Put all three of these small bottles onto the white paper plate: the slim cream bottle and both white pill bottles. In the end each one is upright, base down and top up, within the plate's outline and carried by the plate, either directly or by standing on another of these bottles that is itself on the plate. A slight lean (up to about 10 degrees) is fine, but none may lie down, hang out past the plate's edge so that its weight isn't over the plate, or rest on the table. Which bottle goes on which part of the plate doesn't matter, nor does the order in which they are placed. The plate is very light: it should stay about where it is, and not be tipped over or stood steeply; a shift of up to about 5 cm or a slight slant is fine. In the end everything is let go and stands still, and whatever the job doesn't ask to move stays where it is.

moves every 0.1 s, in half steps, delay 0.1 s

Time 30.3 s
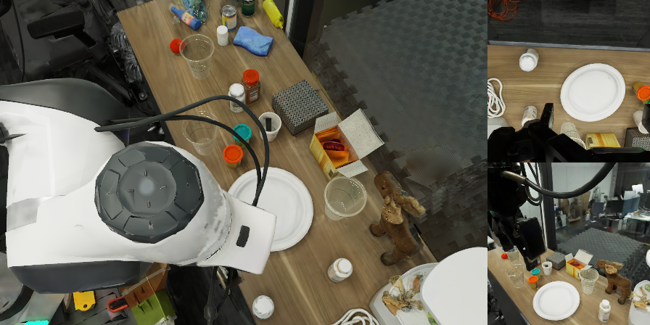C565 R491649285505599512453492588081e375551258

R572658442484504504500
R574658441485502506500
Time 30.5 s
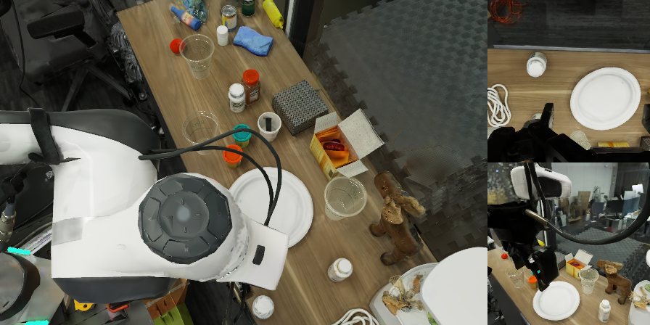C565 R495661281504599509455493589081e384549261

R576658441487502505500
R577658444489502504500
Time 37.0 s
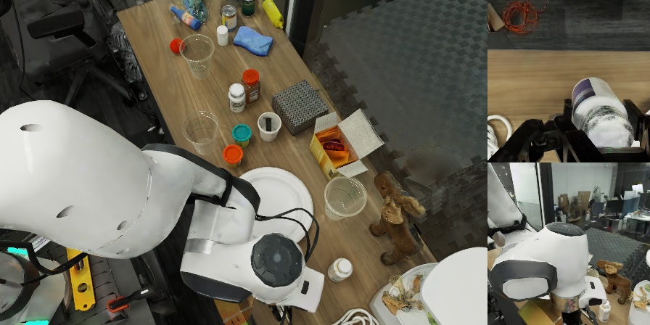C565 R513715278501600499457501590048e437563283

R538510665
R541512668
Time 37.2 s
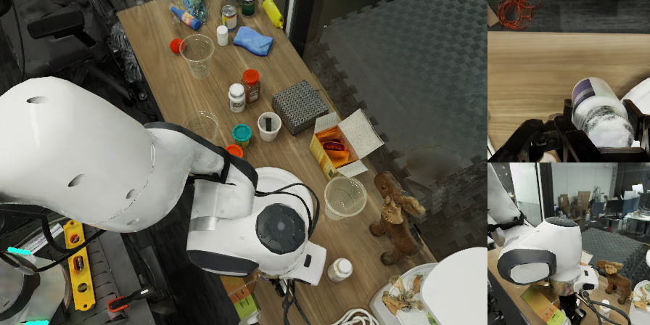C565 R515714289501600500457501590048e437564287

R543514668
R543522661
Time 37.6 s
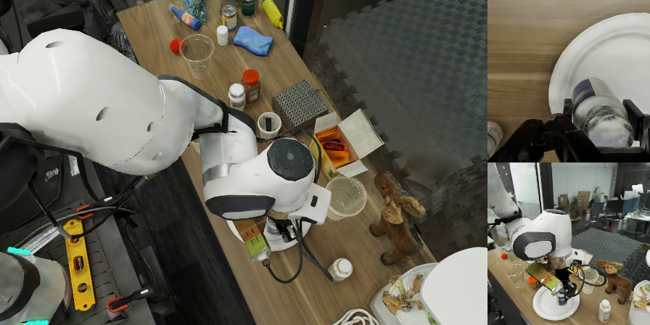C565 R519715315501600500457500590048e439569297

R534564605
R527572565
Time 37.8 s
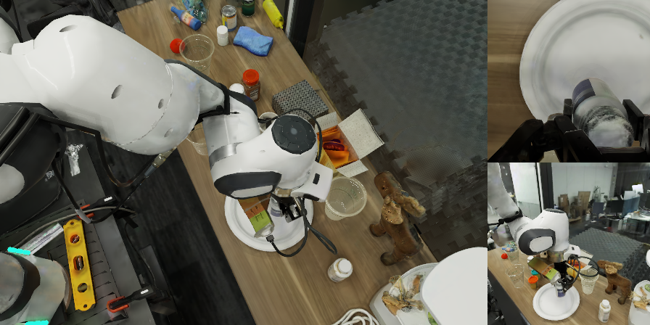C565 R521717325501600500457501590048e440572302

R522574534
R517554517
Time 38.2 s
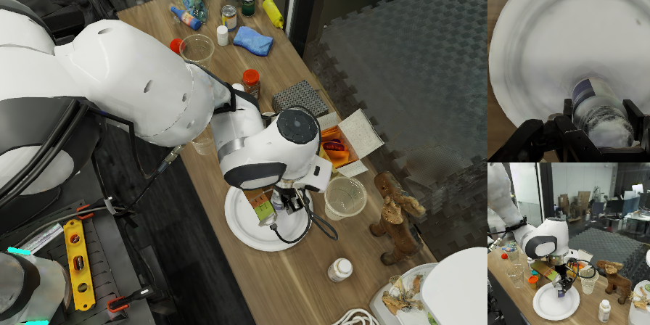C565 R523726330499600498456502590048e444579307

R513504512
R511502511
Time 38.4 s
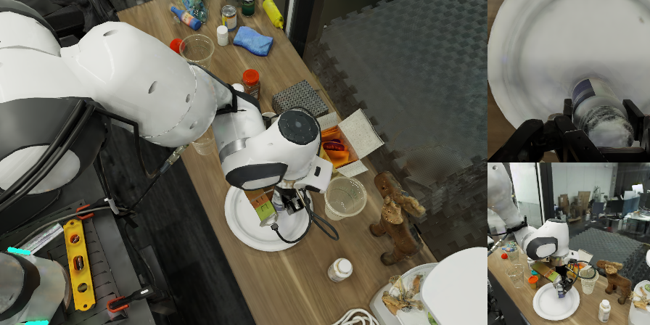C565 R523727330500600498456502590048e445580307

R507504508
R504506505
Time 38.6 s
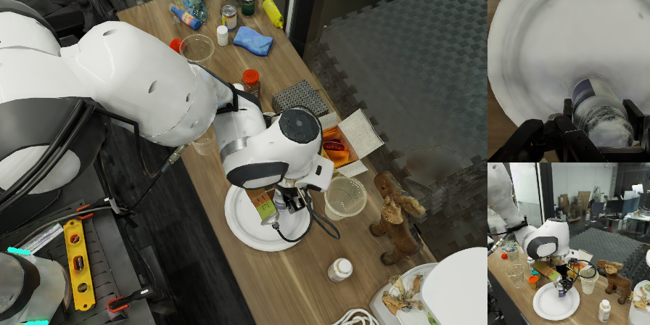C565 R524726331500600498457502590048e445580307

R503506503
R501506502
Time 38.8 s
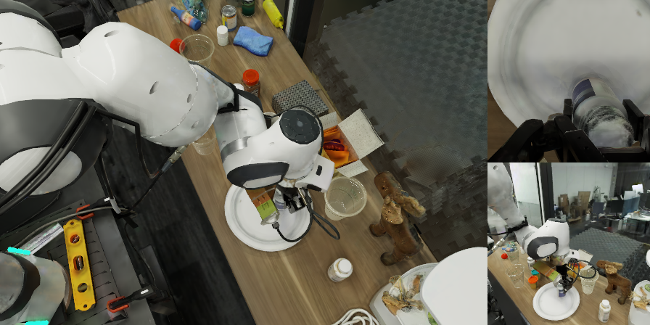C565 R524727331500600499458501591048e445580307

hold
hold
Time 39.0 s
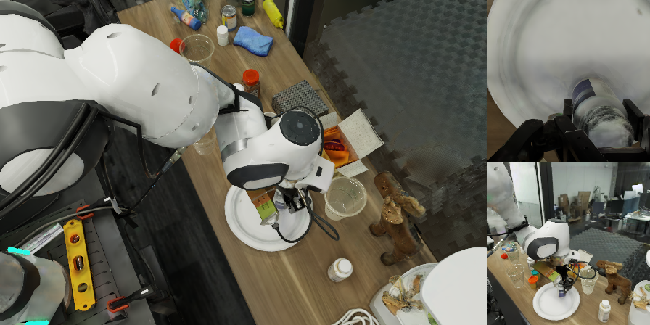C565 R524727332500600499458501591048e446581307

hold
hold
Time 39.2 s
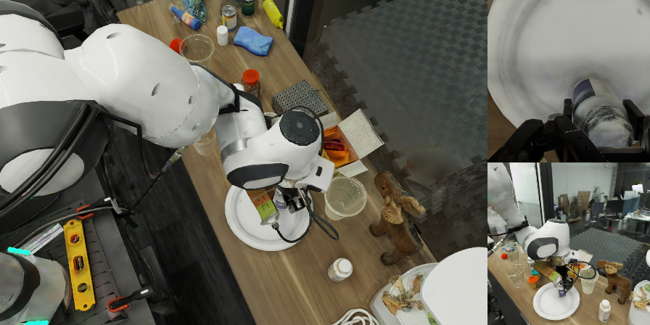C565 R524727332500600499458501591048e446581307

hold
R499500498500498500534
R499500498500498500534
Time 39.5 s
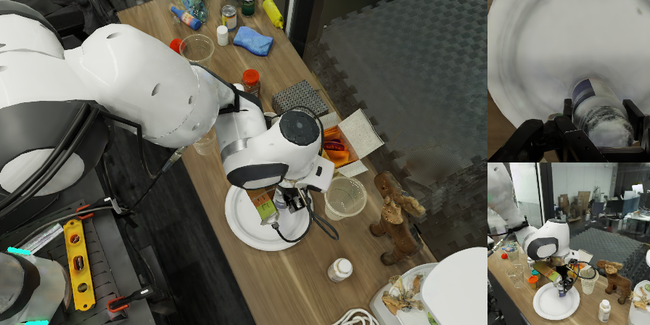C565 R524727332500600499458501591048e446581307

R499484498502498499534
R499468498501498497527
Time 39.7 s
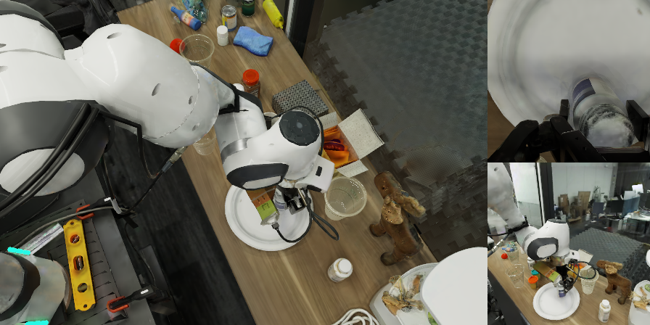C565 R524727332500600499458501591058e446581307

R499432498505500492519
R497398499508500486511
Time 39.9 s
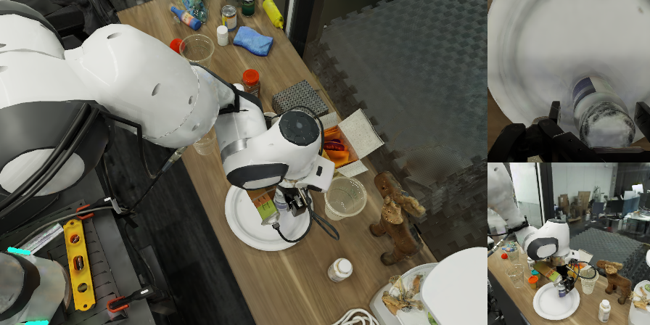C565 R525727332501600500457501591073e446580307

R498380488510500481500
R494372474510500481500
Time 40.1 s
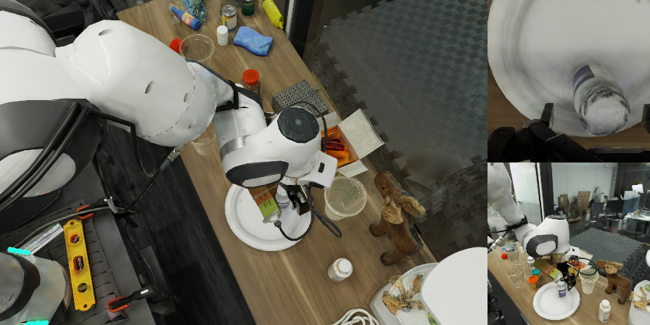C565 R527722333506600502458501591081e444578306

R510400436510500477500
R530432405513500473500
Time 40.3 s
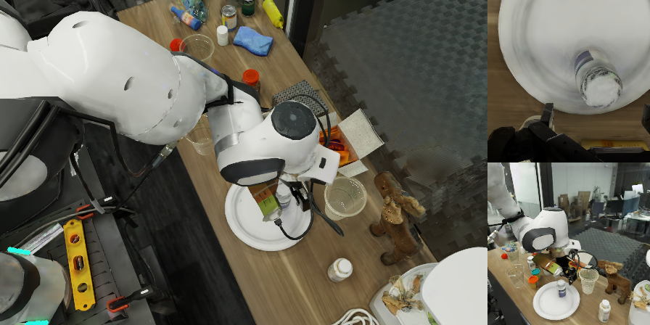C565 R529713332512599505458500591081e441573302

R550462374513500473500
R564482360513498473500
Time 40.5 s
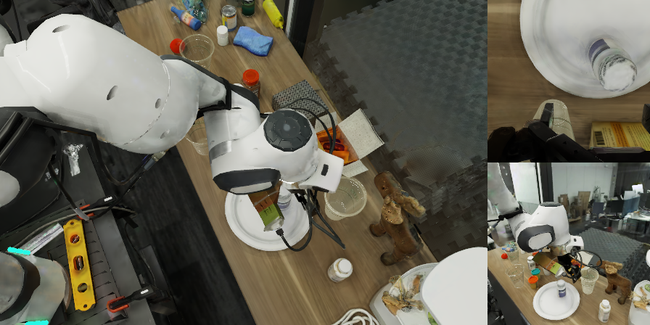C565 R533709326519598508458500591081e440570298

R571488357510498481500
R578488363506498487500
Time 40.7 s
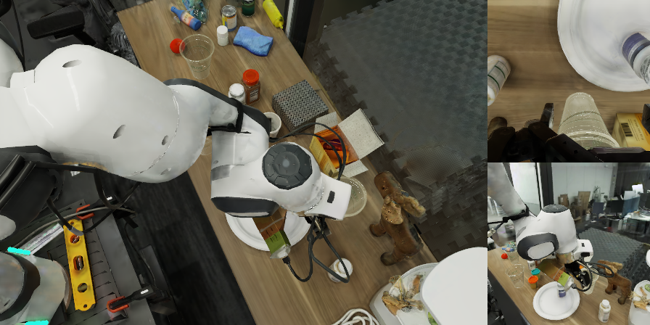C565 R539708315526596512459500591081e442569291

R578490380502498495500
R581494400
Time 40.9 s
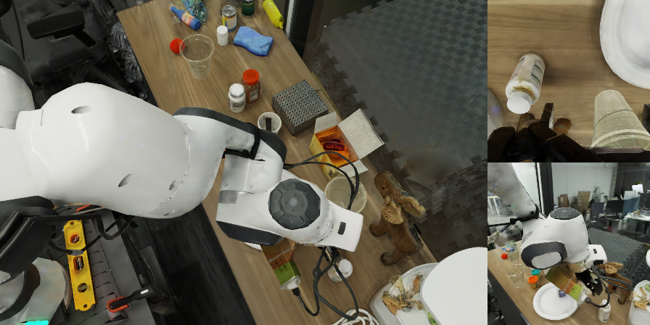C565 R544707302529595512459501591081e445570284

R566500432
R552502452
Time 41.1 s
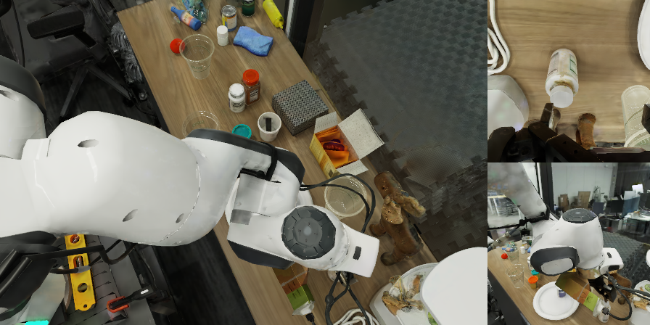C565 R550706293531594512459502591081e447571280

R533504479503496503500
R518502497501496504500
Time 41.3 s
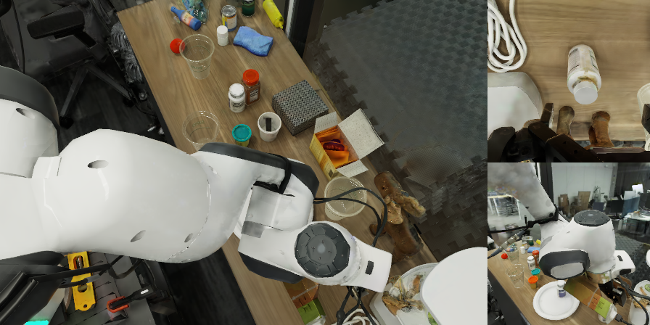C565 R554707288531594512459502591081e449573277

R505500509501496504500
R501498513502496506500
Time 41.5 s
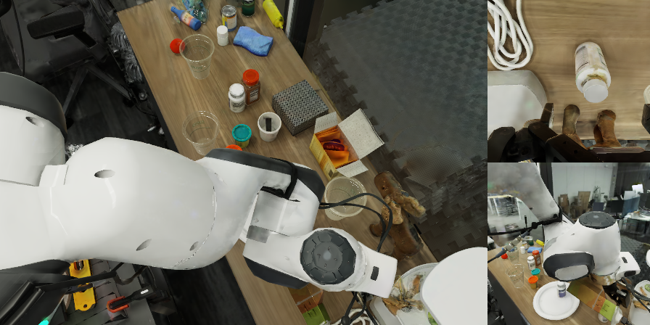C565 R556707287531594512459502591081e450574277

R497498510502496506500
R498496507501496504500
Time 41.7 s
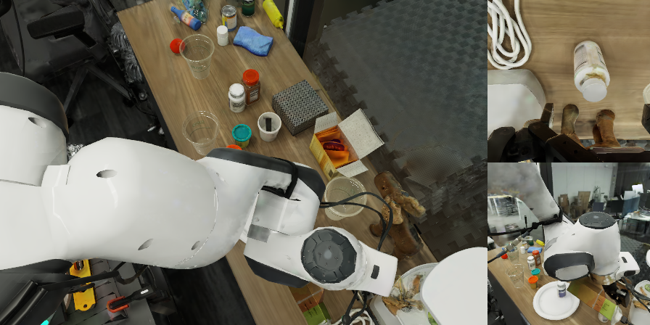C565 R556707288531594513459501591081e450574277

R500496504
hold
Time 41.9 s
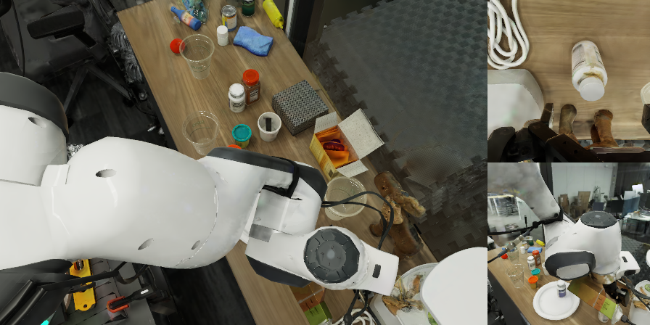C565 R556707288530594513458501591081e450574277

hold
hold
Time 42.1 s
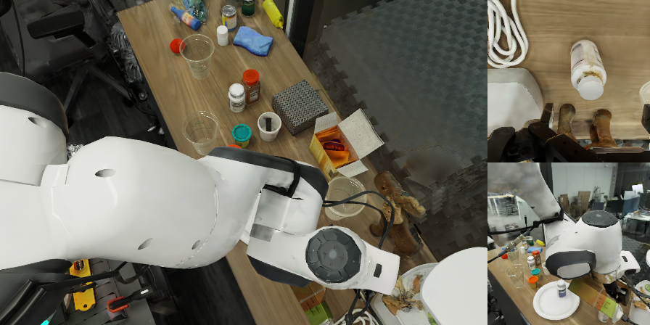C565 R556707289530594514458500591081e450574277

hold
hold
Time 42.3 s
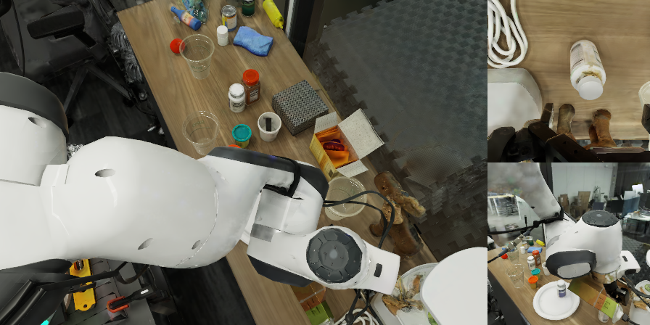C565 R556707289530595514458500591081e450574277

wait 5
R498522494
R499546492
R499580492
R502604493
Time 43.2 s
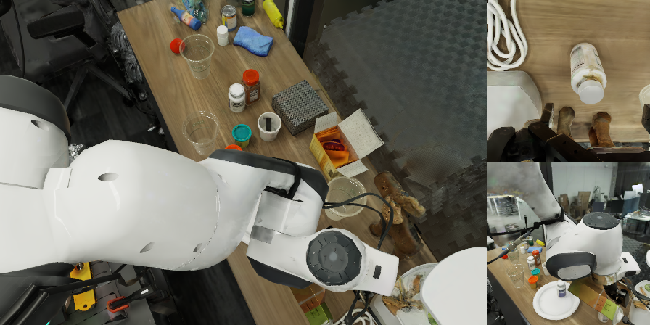C565 R555709288528595514457500590081e451575276

R509602496
R516592498
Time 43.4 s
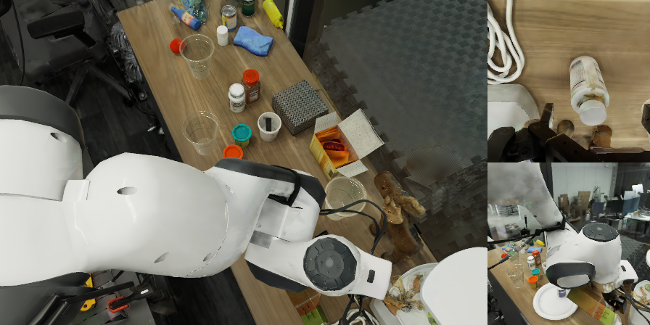C565 R553716288527595514457499590081e454578275

R520560501500502496490
R522532502500502494491
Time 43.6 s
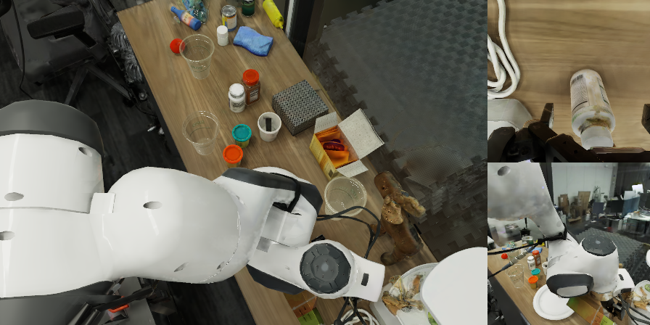C565 R553723287527595514457499590080e457582274

R522512502500502494483
R518502502500502494491
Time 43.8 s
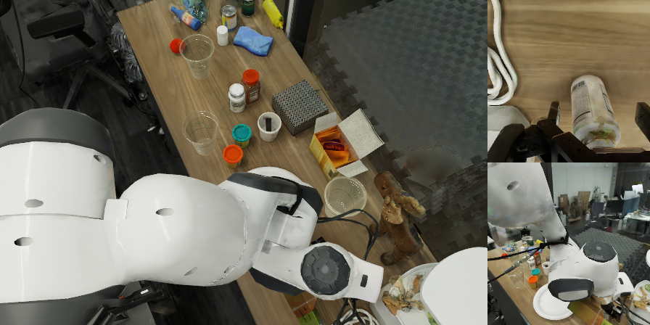C565 R554725287526595514456499590070e458584274

R513502501500504494482
R511504500500504494490
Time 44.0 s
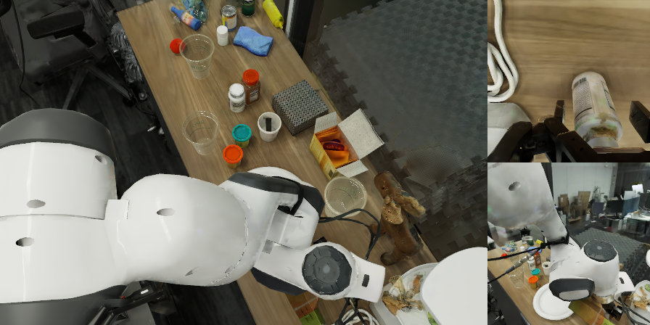C565 R554725287527595514456499590061e458584274

R509506501500504496460
R504508500499502498460
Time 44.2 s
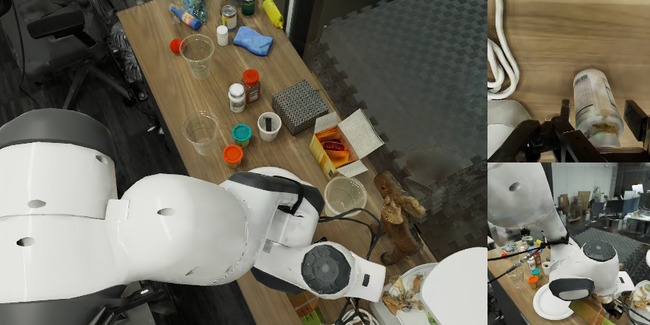C565 R555725287528595514457500590052e458585274

R504506500499502498460
R504504499500500500460
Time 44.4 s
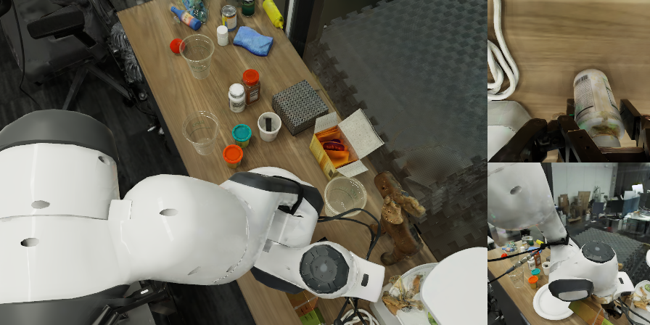C565 R555725288529595514458500591043e459585274

R502484499500500500460
R500464500500500500460
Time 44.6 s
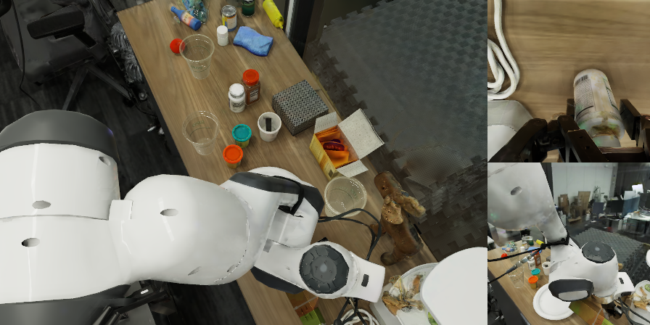C565 R556725287529595514458500591043e459585274

R498434501
R496406501
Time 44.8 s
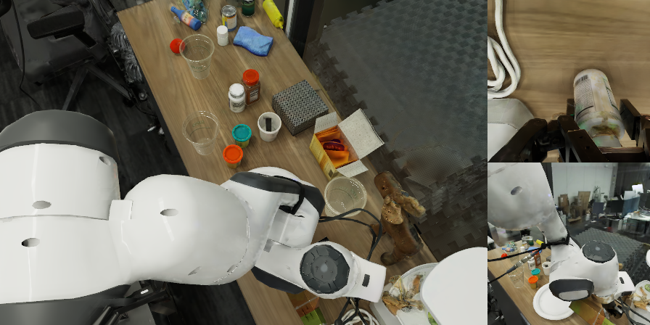C565 R556724287530594514458500591043e459585274

R492414501
R481434501
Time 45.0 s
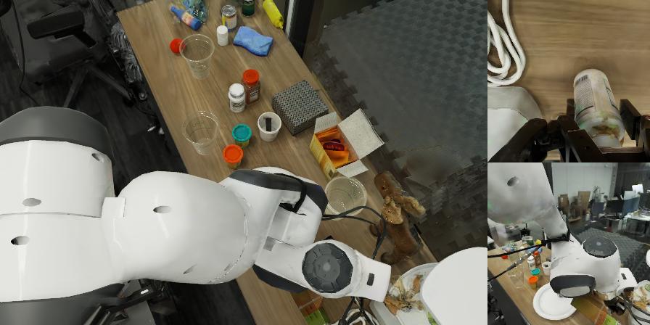C565 R559720287532594514458501591043e457583274

R472458500498500507490
R468478500499500509490
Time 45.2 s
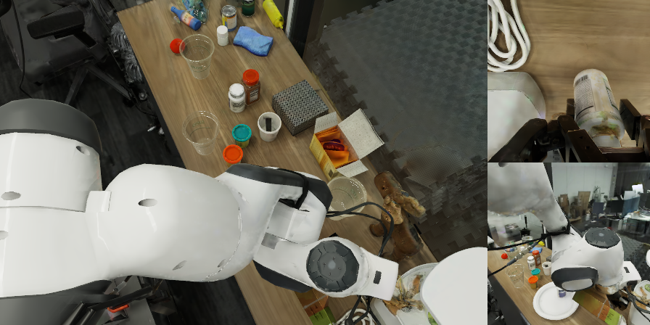C565 R560715288533593514457501590043e456581275

R468484500499502509490
R474484499500502506490
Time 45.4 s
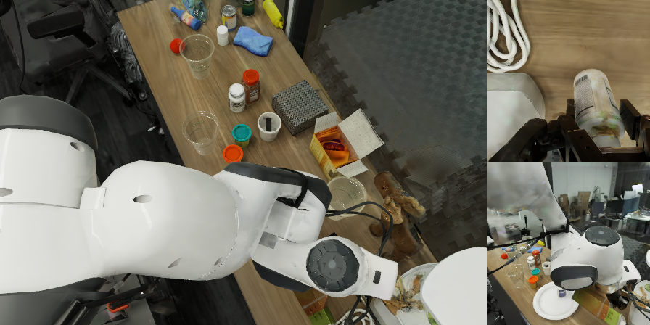C565 R558715288531594514457501590043e455580275

R483484500
R491488499
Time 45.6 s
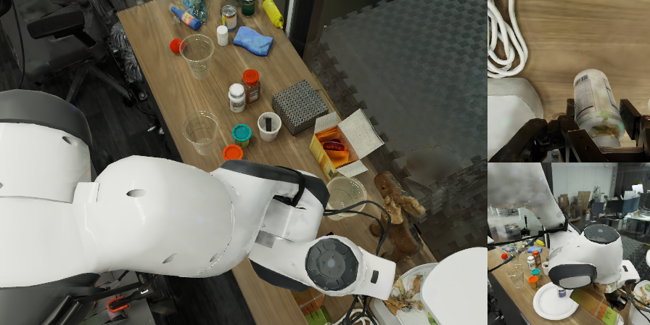C565 R556714288530594514458500591043e454578275

R497494499
hold
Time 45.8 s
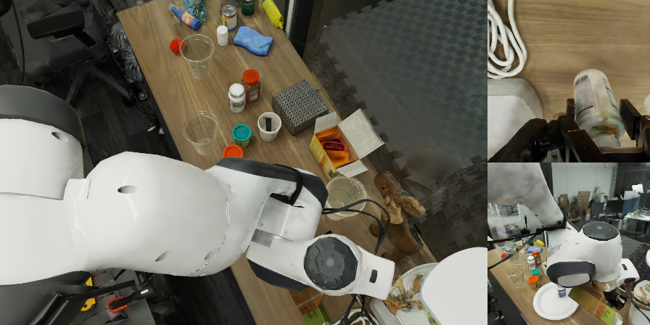C565 R555713288529595514458499591043e453577275

R504504499
R504506500
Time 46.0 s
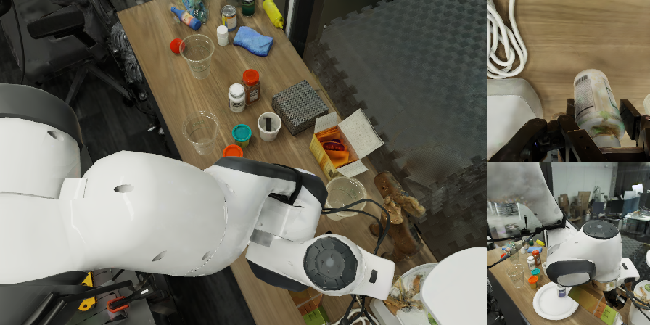C565 R555712288529595514458499591043e452577275

R504506500
R504506500
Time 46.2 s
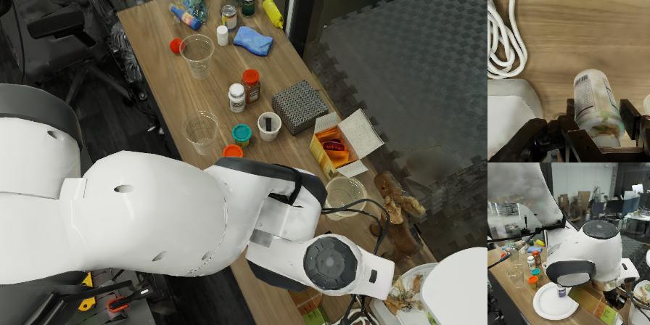C565 R555712288529595514458500591043e452577275

R504506500
R504506500
R504506500
R504504500
R506504500
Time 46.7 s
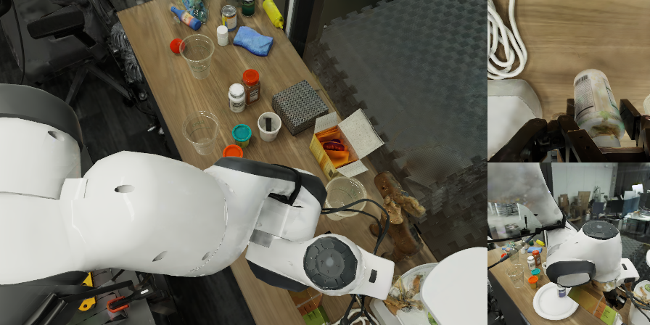C565 R555712288529595514458500591043e453577275

R506502500
R508500499
